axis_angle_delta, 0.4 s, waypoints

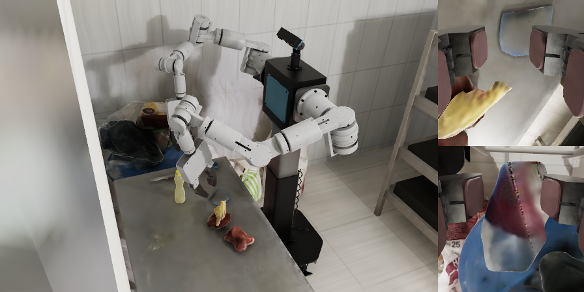R 505 -180 63, 1 9 -100, 100 0 1, 57. L 509 226 102, -31 -19 -93, -79 -50 36, 53. Camera 909 1477 1232, -28 -78 -56, -94 34 0

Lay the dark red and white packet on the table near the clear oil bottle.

right position: -1.4 12.9 6.2; rotation: 0.92 -0.08 -0.38 20.0; gripper: 5.7
left position: -0.1 -0.2 -0.2; rotation: -0.58 0.07 -0.81 0.5; gripper: 5.3
